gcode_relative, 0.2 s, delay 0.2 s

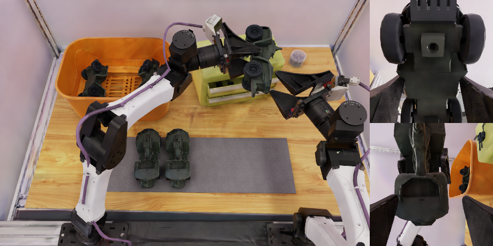R 310 -208 337, 88 47 7, 12 -7 -99, 84. L 385 -148 356, 20 -97 11, -14 8 99, 73. Camera -183 21 969, 51 2 -86, 1 -100 -1

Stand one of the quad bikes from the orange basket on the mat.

T1 G91 G1 X0.0 Y0.0 Z0.0 A-0.3 B0.2 C0.2 S84.6
T2 G91 G1 X0.0 Y0.0 Z0.0 A0.0 B0.0 C0.0 S32.3
